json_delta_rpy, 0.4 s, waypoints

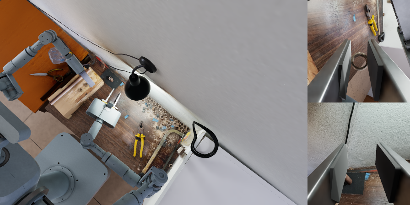R 513 -30 184, 91 28 -32, 16 -92 -35, 33. L 470 109 172, -14 -83 -54, -13 -53 84, 19. Camera 395 -368 1382, 17 12 -98, 64 -77 2

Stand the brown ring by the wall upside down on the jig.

{"right": {"position": {"x": 10.8, "y": -12.8, "z": -14.1}, "rotation": {"roll": -4.0, "pitch": 2.8, "yaw": 1.1}}, "left": {"position": {"x": 6.1, "y": 12.8, "z": -1.9}, "rotation": {"roll": 3.9, "pitch": -14.7, "yaw": -7.2}, "grip": 0.15}}
